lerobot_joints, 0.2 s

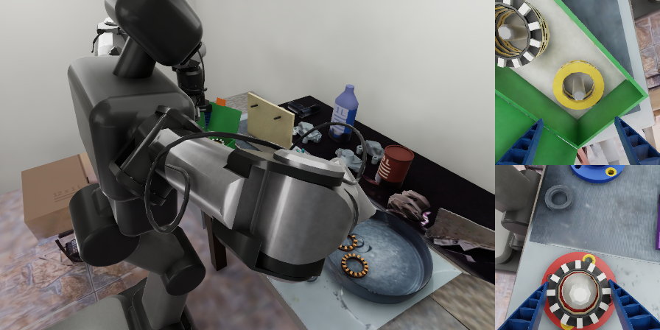R joints -43 -106 62 -119 49 -52 -4, 235 -248 45, -9 56 -83, 98 17 1, 63. L joints -42 90 -33 -137 -89 -86 -40, 245 282 77, -1 0 -100, -94 34 0, 75. Camera -111 -650 659, 42 67 -62, 84 -54 0
{"right_j1.pos": -43.5, "right_j2.pos": -105.6, "right_j3.pos": 61.8, "right_j4.pos": -119.0, "right_j5.pos": 48.8, "right_j6.pos": -51.6, "right_j7.pos": -3.7, "right_grip.pos": 63, "left_j1.pos": -41.7, "left_j2.pos": 90.1, "left_j3.pos": -32.7, "left_j4.pos": -137.3, "left_j5.pos": -89.2, "left_j6.pos": -86.4, "left_j7.pos": -39.6, "left_grip.pos": 74}

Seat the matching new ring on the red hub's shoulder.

{"right_j1.pos": -43.5, "right_j2.pos": -105.6, "right_j3.pos": 61.8, "right_j4.pos": -118.9, "right_j5.pos": 48.8, "right_j6.pos": -51.5, "right_j7.pos": -3.8, "right_grip.pos": 52, "left_j1.pos": -41.7, "left_j2.pos": 90.1, "left_j3.pos": -32.7, "left_j4.pos": -137.3, "left_j5.pos": -89.2, "left_j6.pos": -86.4, "left_j7.pos": -39.6, "left_grip.pos": 73}
